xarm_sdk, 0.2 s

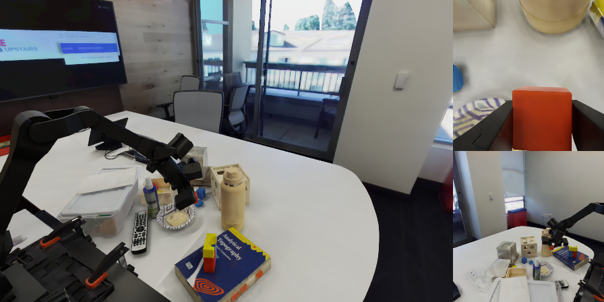R 489 -128 170, 43 -20 -88, -68 -71 -17, 26. Camera 6 -543 644, 78 45 -43, 49 -87 -1
arm.set_servo_cartesian([489.5, -127.9, 170.4, -169.0, -26.2, -48.8])
arm.set_gripper_position(258)

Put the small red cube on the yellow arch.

arm.set_servo_cartesian([450.7, -174.9, 185.6, -170.6, -26.4, -54.2])
arm.set_gripper_position(0)
